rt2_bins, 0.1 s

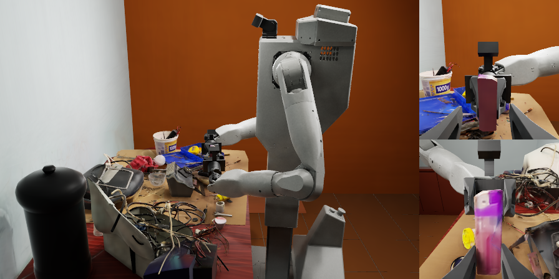R 348 -23 150, -20 98 0, 98 20 -1, 23. L 336 44 180, 19 -95 24, -98 -20 1, 46. Camera 90 1793 901, 14 -93 -34, -99 -15 0

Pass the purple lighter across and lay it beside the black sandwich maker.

0 128 128 128 128 128 128 222 128 125 129 127 128 128 124
